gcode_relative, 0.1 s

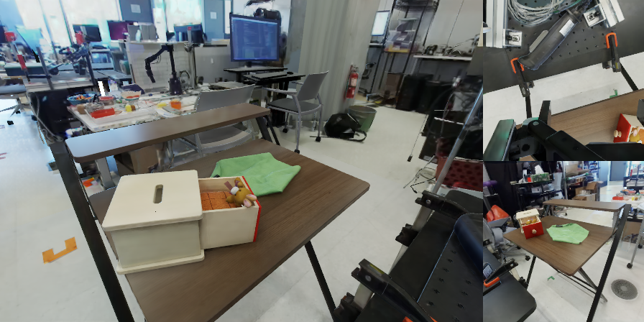R 313 9 378, -8 9 -99, 20 98 7, 89. Camera 290 406 366, 69 -55 -47, -61 -79 2

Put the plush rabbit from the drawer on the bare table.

G91 G1 X21.3 Y12.5 Z-9.9 A-1.9 B-0.2 C0.4 S88.6
